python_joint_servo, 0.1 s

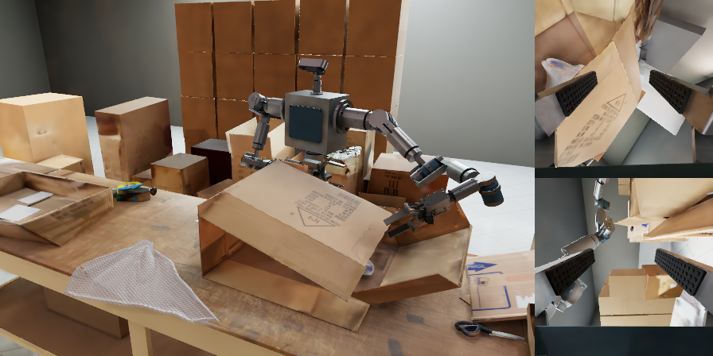R joints 118 -95 -144 -85 91 44 24, 158 285 227, -14 99 -4, 1 -3 -100, 92. L joints -118 -33 75 -40 80 -90 149, 551 692 247, 66 -59 -46, 62 8 78, 81. Camera 1701 1195 862, -70 -63 -34, -67 74 0
right.servo_j([2.063, -1.660, -2.515, -1.480, 1.589, 0.768, 0.419])
right.gripper.move(0.092)
left.servo_j([-2.054, -0.568, 1.311, -0.690, 1.405, -1.577, 2.609])
left.gripper.move(0.081)

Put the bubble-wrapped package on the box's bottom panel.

finish()
